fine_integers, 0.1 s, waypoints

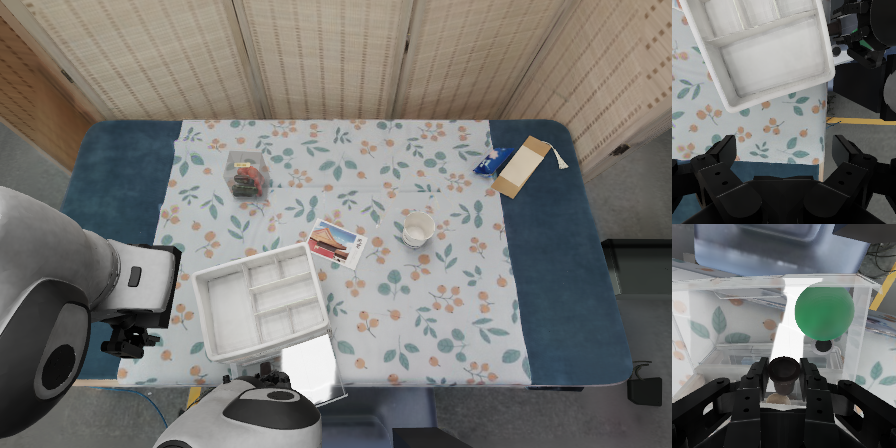R 223 122 131, 26 -7 -96, -20 97 -12, 27. L 327 253 319, 0 3 -100, -100 2 0, 85. Camera 230 -19 864, 38 0 -92, -1 -100 -1
22289,12224,13070,-3096,28707,-1371,2748,32664,25323,31871,-21827,22358,292,8495

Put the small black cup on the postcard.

21236,7617,18627,2610,29754,-427,0,32663,25324,31869,-21829,22357,291,8493
